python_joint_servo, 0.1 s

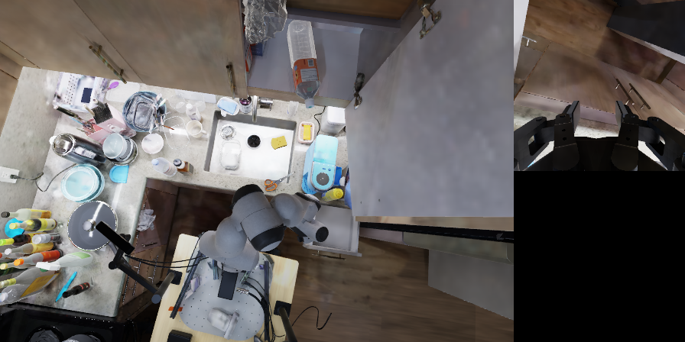R joints -8 22 -47 -152 59 141 -2, 192 -277 84, 15 30 -94, -47 86 20, 43. Camera 162 -82 1532, 17 4 -99, 21 -98 0
arm.servo_j([-0.138, 0.378, -0.820, -2.655, 1.032, 2.460, -0.030])
arm.gripper.move(0.043)

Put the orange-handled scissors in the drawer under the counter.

arm.servo_j([-0.017, 0.319, -0.841, -2.689, 0.995, 2.484, 0.255])
